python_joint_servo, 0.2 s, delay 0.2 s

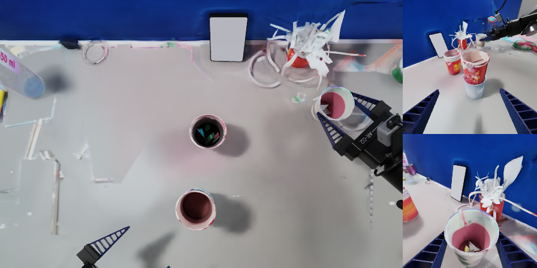R joints -15 -58 40 -70 -1 -40 -43, 443 -262 96, 72 66 -21, 68 -74 -2, 69. L joints 34 66 -47 -126 40 -32 120, 160 113 157, 71 -68 -20, -69 -72 0, 102. Camera 299 5 857, 11 1 -99, 0 -100 -1
right.servo_j([-0.268, -1.008, 0.692, -1.218, -0.021, -0.690, -0.750])
right.gripper.move(0.069)
left.servo_j([0.589, 1.148, -0.818, -2.201, 0.693, -0.562, 2.088])
left.gripper.move(0.102)

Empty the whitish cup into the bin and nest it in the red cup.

right.servo_j([-0.183, -1.133, 0.698, -1.708, -0.135, -0.393, -0.568])
right.gripper.move(0.067)
left.gripper.move(0.103)
